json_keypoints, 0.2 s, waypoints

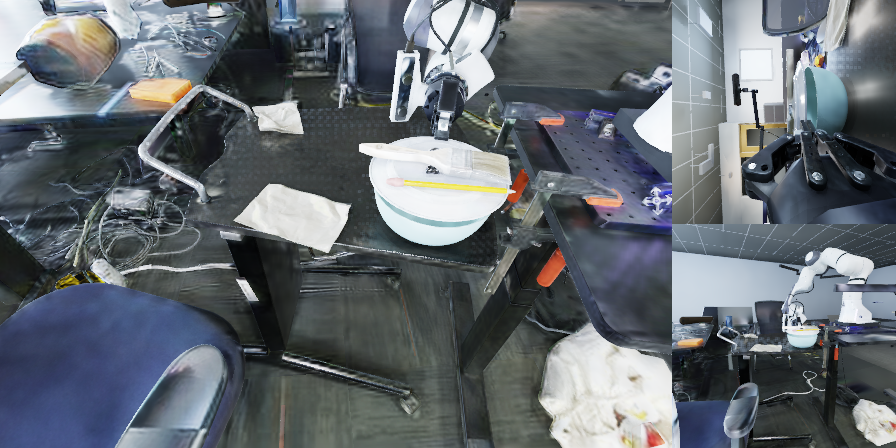R 330 -26 89, 13 99 0, 0 0 -100, 4. Camera 429 465 360, 10 -71 -70, -99 -14 0
{"arm": {"points": [314.3, -145.0, 89.4, 329.6, -26.0, 101.1, 329.5, -26.0, 77.3]}}

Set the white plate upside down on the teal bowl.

{"arm": {"points": [316.9, -145.4, 86.4, 331.0, -26.2, 96.1, 331.0, -26.3, 76.0]}}
